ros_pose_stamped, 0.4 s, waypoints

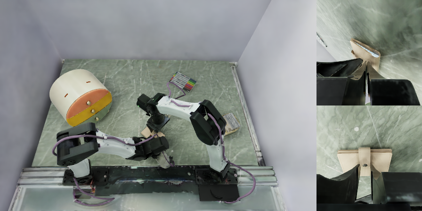R 223 -12 29, 6 -10 -99, -67 -75 4, 19. L 177 -11 26, 48 -39 -79, -57 54 -62, 0. Camera -180 10 948, 52 -4 -85, -1 -100 4
right_pose: {position: {x: 0.2227, y: -0.0124, z: 0.0292}, orientation: {x: 0.933, y: -0.355, z: 0.045, w: 0.039}}
right_gripper: {position: 0.0191}
left_pose: {position: {x: 0.1770, y: -0.0110, z: 0.0264}, orientation: {x: -0.380, y: 0.865, z: -0.291, w: 0.149}}
left_gripper: {position: 0.0000}

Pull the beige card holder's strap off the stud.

right_pose: {position: {x: 0.2269, y: -0.0171, z: 0.0460}, orientation: {x: 0.935, y: -0.349, z: -0.062, w: -0.014}}
right_gripper: {position: 0.0071}
left_pose: {position: {x: 0.1694, y: -0.0090, z: 0.0157}, orientation: {x: -0.380, y: 0.873, z: -0.277, w: 0.128}}
